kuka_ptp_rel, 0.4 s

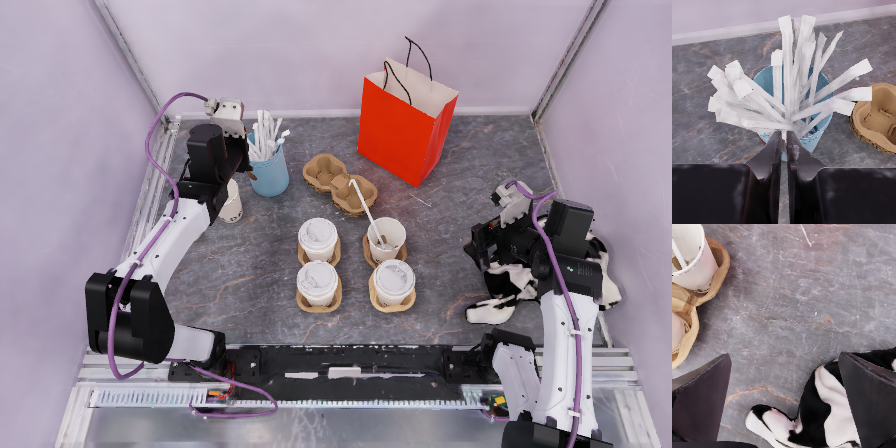R joints -15 43 48 -49 -36 -30, 220 -274 202, 71 41 -57, 51 -86 1, 85. L joints -9 80 60 0 -2 1, 437 240 239, 94 -12 -33, -14 -99 -3, 4. Camera -172 4 953, 49 3 -87, 1 -100 -3

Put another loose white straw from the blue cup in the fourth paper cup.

R: GRIP(85.8)
L: PTP_REL {A1 -0.44, A2 -2.42, A3 8.39, A4 -10.80, A5 -0.39, A6 -0.12}
L: GRIP(1.5)
